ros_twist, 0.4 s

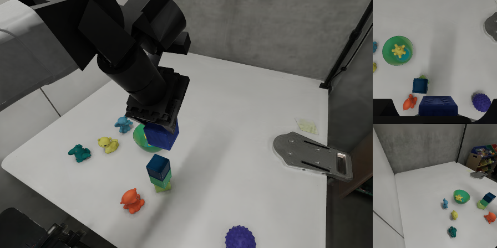R 440 -122 374, 49 3 -87, 10 -99 2, 45. Camera 224 -302 668, 61 33 -72, 45 -89 -3

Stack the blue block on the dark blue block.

twist: {linear: {x: 0.042, y: 0.080, z: -0.114}, angular: {x: 0.01, y: 0.02, z: -0.04}}
gripper: {position: 0.035}
